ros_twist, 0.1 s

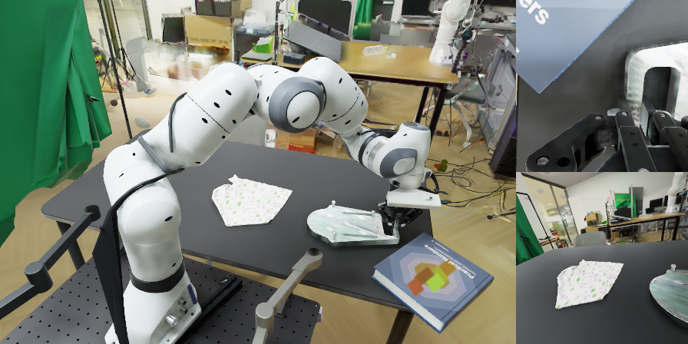R 511 -495 32, -5 -6 -100, -23 97 -5, 15. Camera -403 -414 778, 77 32 -55, 39 -92 0

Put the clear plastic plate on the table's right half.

twist: {linear: {x: -0.007, y: -0.010, z: 0.001}, angular: {x: 0.00, y: 0.00, z: 0.00}}
gripper: {position: 0.000}
